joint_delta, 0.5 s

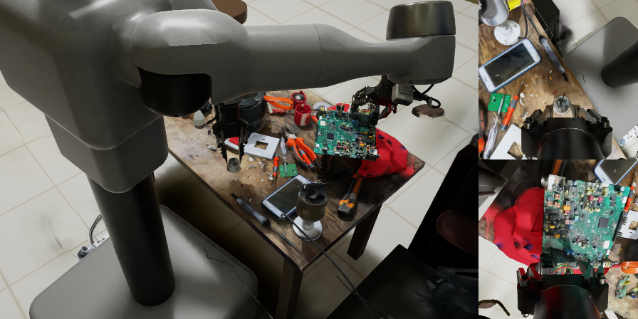R joints 27 48 -93 60 -94 38 30, 608 -262 130, 16 32 -93, -56 81 18, 74. L joints 154 77 -82 -100 -38 26 30, 288 -59 67, -16 -22 -96, -79 62 -2, 33. Camera -325 -591 947, 52 44 -73, 64 -77 0

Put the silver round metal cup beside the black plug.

R500500500500500500500459 L393298621425582363523467
